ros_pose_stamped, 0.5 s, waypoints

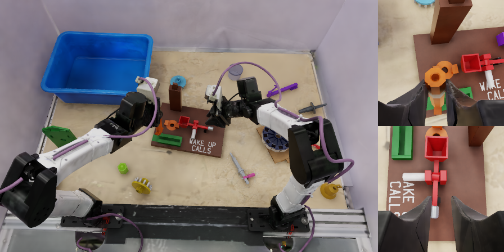R 338 -74 100, 15 84 -52, 99 -17 2, 25. L 331 107 145, 77 -35 -53, -32 -93 16, 22. Camera -158 -1 963, 47 0 -88, 2 -100 2
right_pose: {position: {x: 0.3377, y: -0.0743, z: 0.1002}, orientation: {x: -0.663, y: -0.565, z: -0.379, w: 0.311}}
right_gripper: {position: 0.0250}
left_pose: {position: {x: 0.3310, y: 0.1065, z: 0.1450}, orientation: {x: 0.867, y: -0.106, z: 0.464, w: 0.148}}
left_gripper: {position: 0.0220}

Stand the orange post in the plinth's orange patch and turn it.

right_pose: {position: {x: 0.3377, y: -0.0746, z: 0.1005}, orientation: {x: -0.664, y: -0.565, z: -0.378, w: 0.312}}
right_gripper: {position: 0.0251}
left_pose: {position: {x: 0.3466, y: 0.0820, z: 0.1675}, orientation: {x: 0.766, y: -0.147, z: 0.610, w: 0.141}}
left_gripper: {position: 0.0078}
